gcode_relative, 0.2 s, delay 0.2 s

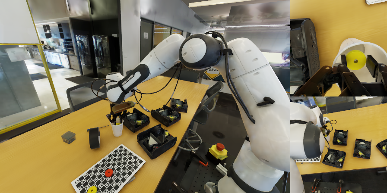R 672 93 92, -4 0 -100, 15 99 -1, 36. Camera 117 462 603, 59 -68 -42, -74 -67 4

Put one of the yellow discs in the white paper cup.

G91 G1 X-0.6 Y-0.2 Z-2.5 A0.1 B0.1 C0.0 S0.5
